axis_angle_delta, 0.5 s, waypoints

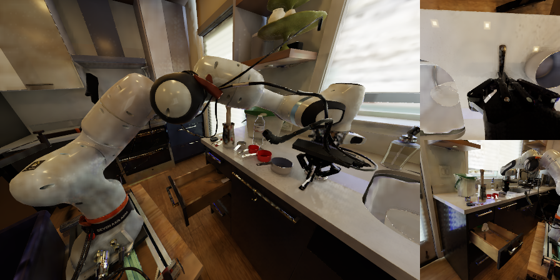R 592 -489 17, -1 1 -100, 24 97 1, 10. Camera 54 -466 379, 64 65 -41, 69 -72 -7

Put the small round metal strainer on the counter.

position: -0.3 -0.9 0.1; rotation: -0.82 -0.48 -0.30 0.9; gripper: 2.8
